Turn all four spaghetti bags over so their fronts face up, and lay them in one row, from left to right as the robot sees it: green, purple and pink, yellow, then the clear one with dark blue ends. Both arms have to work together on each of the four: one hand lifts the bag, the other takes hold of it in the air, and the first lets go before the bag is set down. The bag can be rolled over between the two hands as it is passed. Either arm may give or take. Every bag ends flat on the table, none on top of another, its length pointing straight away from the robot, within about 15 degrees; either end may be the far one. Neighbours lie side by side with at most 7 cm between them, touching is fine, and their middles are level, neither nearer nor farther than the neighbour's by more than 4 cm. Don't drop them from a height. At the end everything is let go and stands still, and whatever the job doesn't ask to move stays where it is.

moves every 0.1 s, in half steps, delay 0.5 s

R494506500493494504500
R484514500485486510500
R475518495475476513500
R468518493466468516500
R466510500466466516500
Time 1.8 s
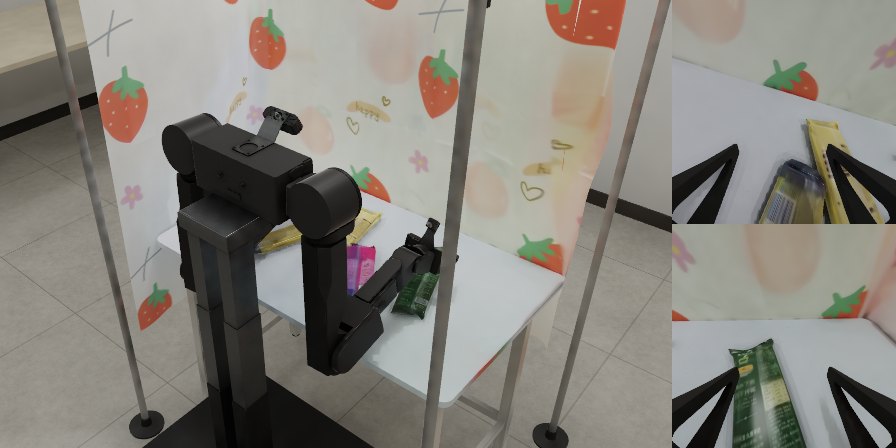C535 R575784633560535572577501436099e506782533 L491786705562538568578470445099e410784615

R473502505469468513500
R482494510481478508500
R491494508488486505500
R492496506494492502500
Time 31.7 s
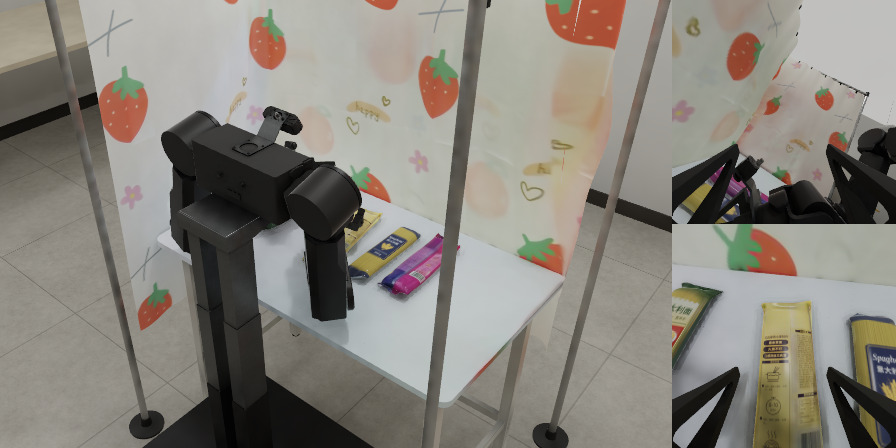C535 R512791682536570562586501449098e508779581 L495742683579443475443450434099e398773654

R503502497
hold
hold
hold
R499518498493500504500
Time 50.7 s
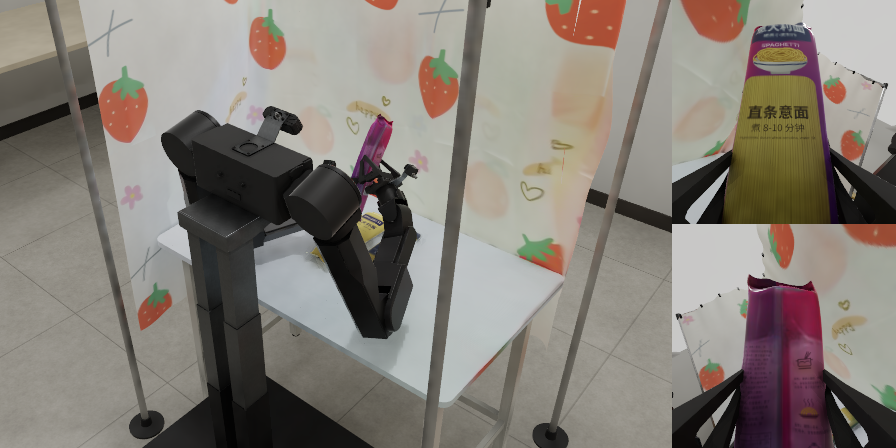C535 R526730667462445575556551565077e534776560 L524744658579444476444450434081e415778649

R499502498500500500524 L500502494
R499504498499500498522 L499502496
R503512500 L494492505
R504516502 L494490505
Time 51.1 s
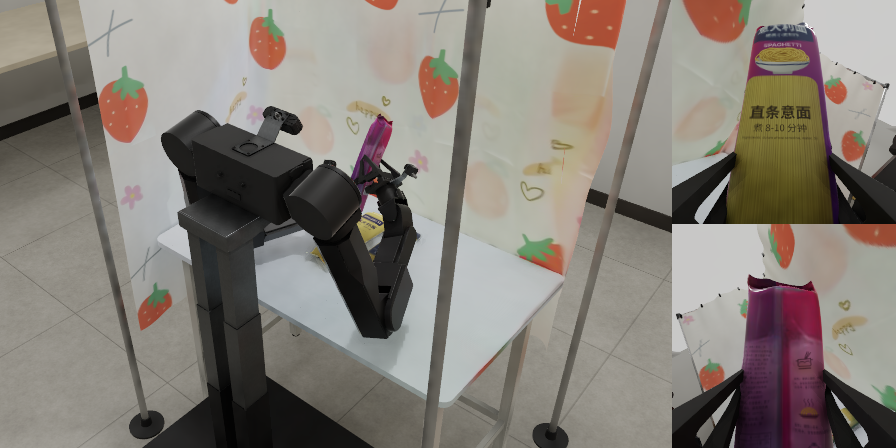C535 R526730668462445575556551565077e534776560 L524744659579444476444450434077e415778649

R504514502 L494490505
R504514502 L494488505
R509512495 L488492510
R515510490 L482496513
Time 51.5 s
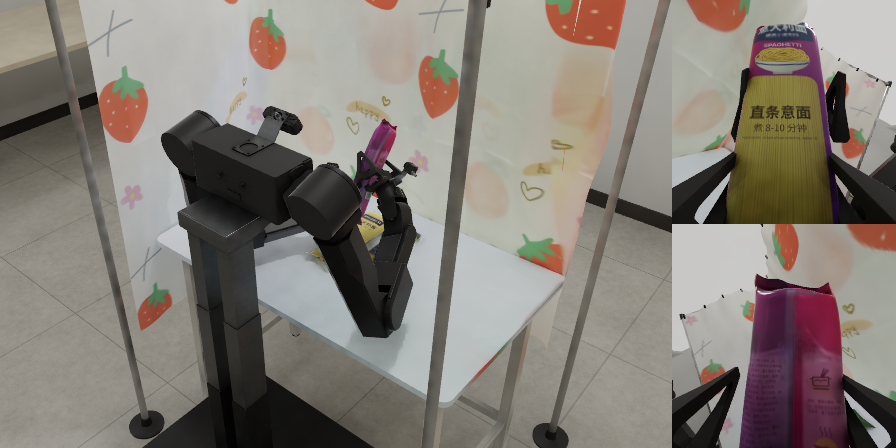C535 R526728667462444574556549566098e534776560 L525746657580446475444448435077e416778649

R527508477 L471508525502494509490
R544508465 L466518531503490519490
R553508460 L461536531505482530490
R553508460 L460554524506478542490
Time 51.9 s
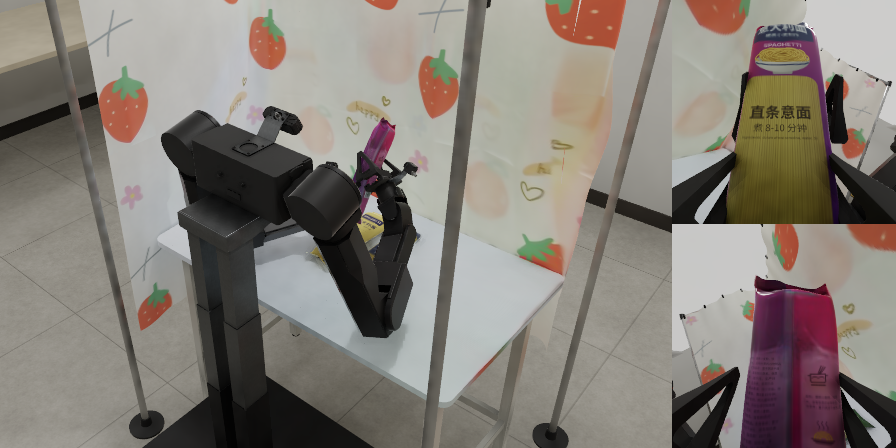C535 R526728667462444574556549566098e534776560 L525746658580446475445449435077e415778650

R538508471 L458558512507478546490
R527508480 L458548512506480542490
R514508488 L456540516508480540490
R510510494 L459536519509478542490
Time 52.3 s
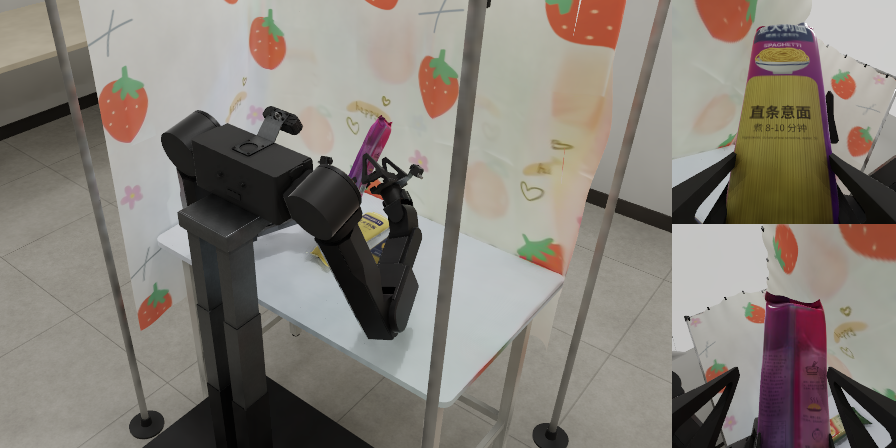C535 R530728663462444573555549567099e537775557 L521747664586454478453446430077e409776652

R509508495 L457528518511478541490
R509508495 L459522514509480539490
R508508494 L459520514508480540490
R508508494 L460522518509480542490
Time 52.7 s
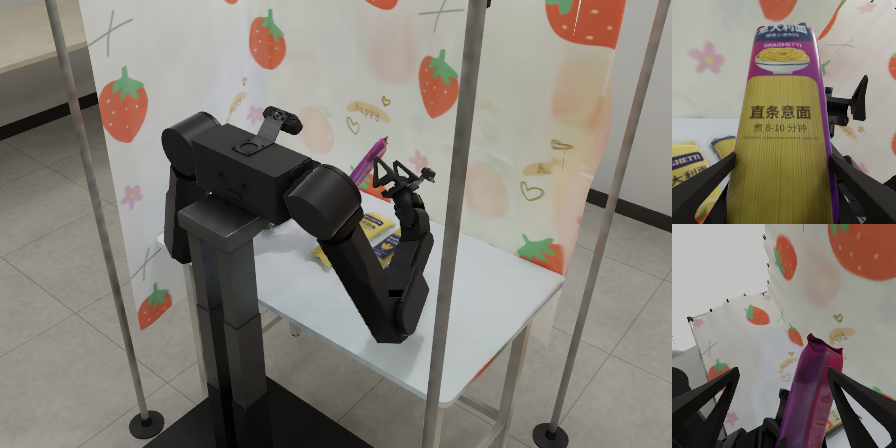C535 R536727659462444573556549567099e541773553 L514761669599487492486438423077e394775648

R506508495 L460524518509480542490e494502490
R503508497 L459530516508480540490e499502493
R500506500 L460532515505480540490
L460538515506480542490
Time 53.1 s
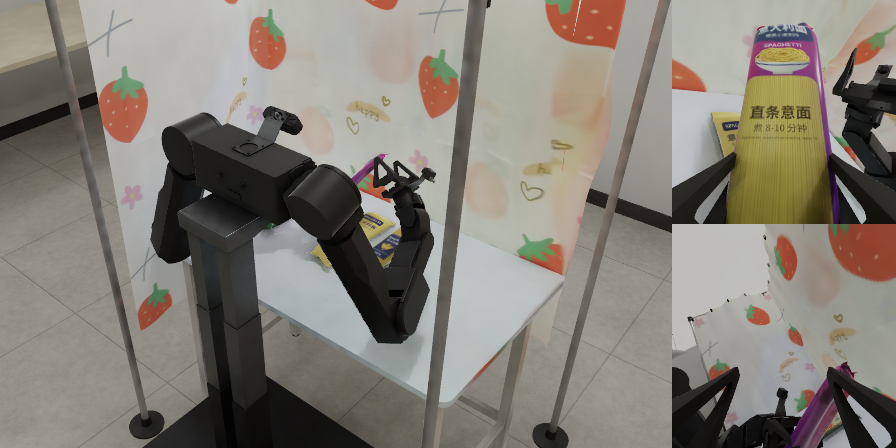C535 R536727658461444573556549567099e541773552 L505770676596524512523446419077e387773646

L466538516506482542490
L467532523506480542490
L478534524509480539490
L489546517508482538490
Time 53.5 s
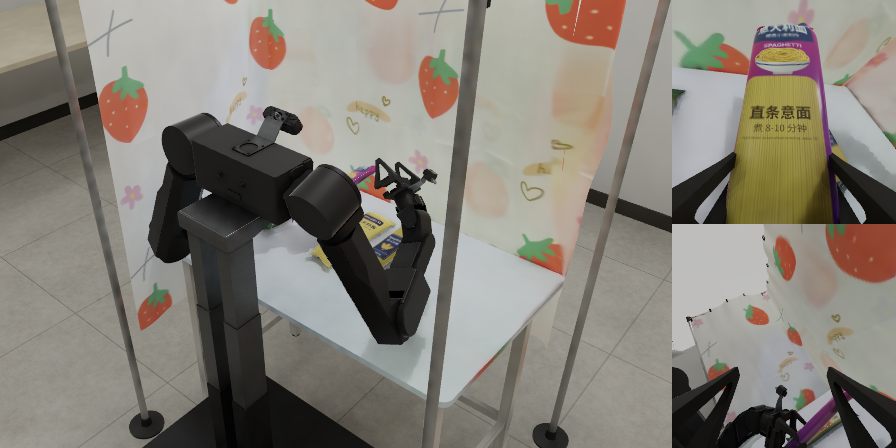C535 R537728658462444574557549566099e541773552 L496777683582549528549462422077e386773646

L498568504502488527490
L511578491498494513490
L511574488497496505490
L504574486495498504490
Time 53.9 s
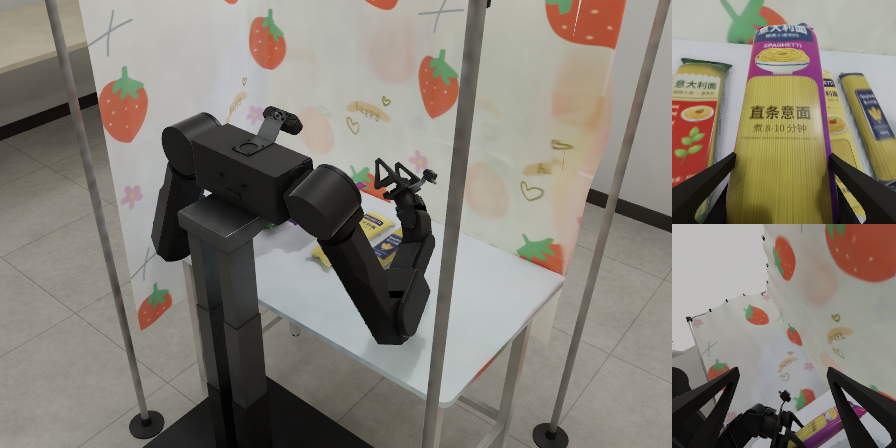C535 R537728658462444574557549566099e541773552 L487785687557570542569486429077e388773648

L500560487494498502490
L499550483493500504490
L503532482494500502524
L504520483493498501524
